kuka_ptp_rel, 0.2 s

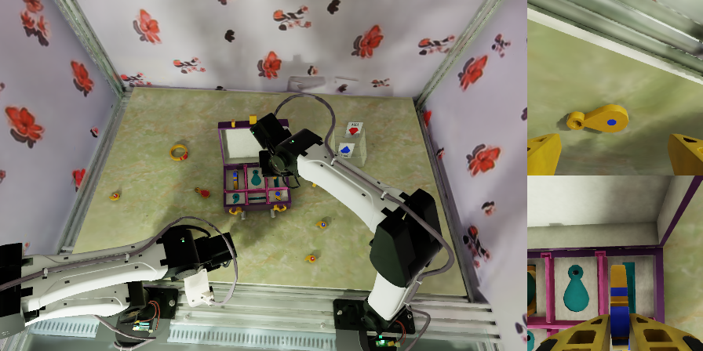R joints 41 109 92 -50 11 32, 358 -34 126, 41 10 -91, 13 -99 -5, 10. L joints -67 73 41 -60 -12 92, 100 162 49, 16 13 -98, -39 92 6, 70. Camera -21 -15 784, 47 2 -88, 6 -100 1

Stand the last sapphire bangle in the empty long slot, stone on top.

R: PTP_REL {A1 -0.14, A2 0.02, A3 -0.03, A4 -0.16, A5 -0.15, A6 0.15}
R: GRIP(4.8)
L: PTP_REL {A1 -0.19, A2 -0.02, A3 -0.10, A4 0.01, A5 -0.17, A6 -0.21}
L: GRIP(69.8)
